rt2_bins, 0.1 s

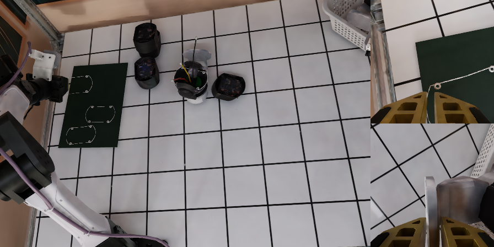R 379 -279 192, 26 17 -95, 90 -41 18, 12. L 441 546 71, 64 -4 -77, -16 -98 -8, 4. Camera -10 -20 877, 36 22 -91, 8 -98 -20

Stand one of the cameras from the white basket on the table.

0 121 136 127 128 130 131 255 128 128 128 128 128 128 255
